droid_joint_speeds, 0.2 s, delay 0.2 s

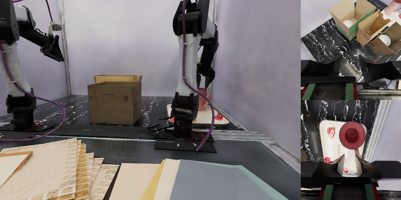R joints -25 91 77 -52 -16 -30, 328 -421 146, 48 9 -87, 15 -99 -2, 36. L joints 27 67 76 -66 54 49, 266 308 285, 67 -57 -48, -65 -76 1, 61. Camera -557 -257 250, 97 12 -20, 12 -99 0

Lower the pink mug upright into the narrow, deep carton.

[-0.02, 0.10, -0.01, 0.04, 0.02, 0.07, 0.59, 0.00, 0.00, 0.00, 0.00, 0.00, 0.00, 0.29]
